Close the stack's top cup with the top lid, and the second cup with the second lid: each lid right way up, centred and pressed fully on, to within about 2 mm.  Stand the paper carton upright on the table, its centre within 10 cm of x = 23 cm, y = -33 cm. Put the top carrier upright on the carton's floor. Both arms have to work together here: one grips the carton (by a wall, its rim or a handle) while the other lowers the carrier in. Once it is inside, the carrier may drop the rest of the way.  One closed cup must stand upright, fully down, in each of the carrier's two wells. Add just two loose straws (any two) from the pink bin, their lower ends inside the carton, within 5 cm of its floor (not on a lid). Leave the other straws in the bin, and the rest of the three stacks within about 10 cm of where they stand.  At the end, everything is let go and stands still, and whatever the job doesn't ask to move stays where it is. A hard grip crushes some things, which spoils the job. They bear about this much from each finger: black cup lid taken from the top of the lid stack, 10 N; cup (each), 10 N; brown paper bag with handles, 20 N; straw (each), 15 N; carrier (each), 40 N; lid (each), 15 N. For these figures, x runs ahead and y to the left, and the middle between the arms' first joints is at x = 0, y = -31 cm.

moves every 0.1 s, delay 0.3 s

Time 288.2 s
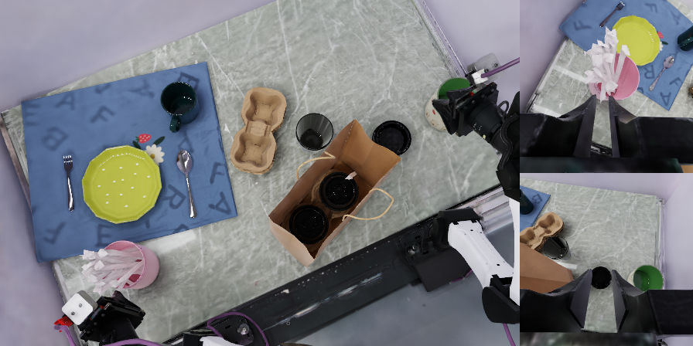C577 R583740340450544575584501555030 L421771248445552566566480572020

L497503501
L498500500
L498500500
hold
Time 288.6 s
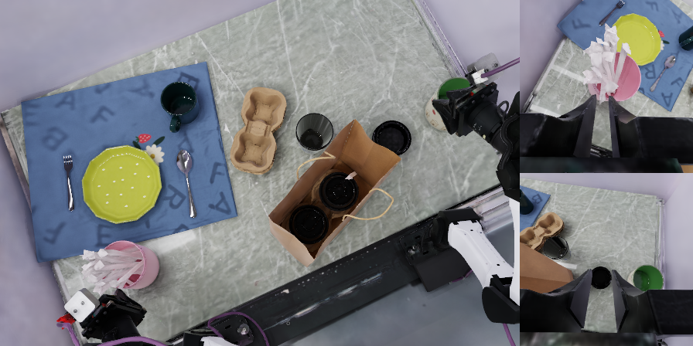C577 R583740340450544575584501555030 L421774249445551566567479572020

hold
hold
hold
hold
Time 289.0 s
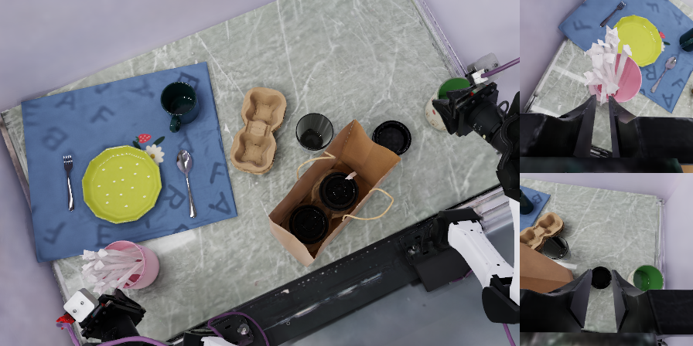C577 R583740340450544575584501555030 L420773249444551566566480572020

L500500500500500500485
L500500500500500500485
L500500500500500500490
hold
hold
